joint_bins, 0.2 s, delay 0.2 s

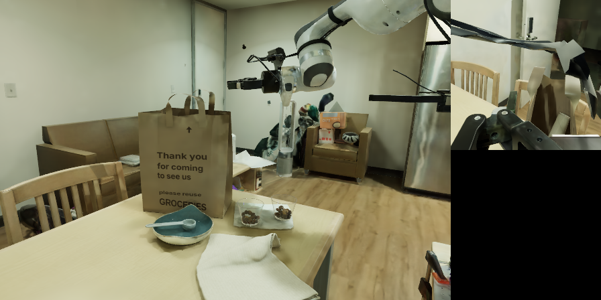R joints 7 16 -30 -105 109 117 59, 764 -84 449, 81 58 -9, 59 -81 6, 81. Camera 218 751 453, 54 -81 -22, -83 -55 1

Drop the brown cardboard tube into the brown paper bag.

129 120 128 129 106 132 150 255
